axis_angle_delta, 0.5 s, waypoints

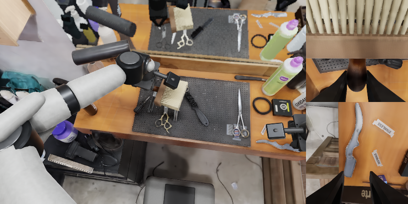R 317 -288 69, 2 -4 -100, 100 8 2, 34. L 452 185 80, 0 1 -100, -98 22 0, 26. Camera 125 80 726, 38 11 -92, 13 -99 -7

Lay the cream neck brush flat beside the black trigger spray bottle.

right position: 1.4 5.1 0.6; rotation: -0.02 -0.03 1.00 22.9; gripper: 3.5
left position: -0.1 5.2 0.4; rotation: 0.08 -0.05 -1.00 22.0; gripper: 0.0
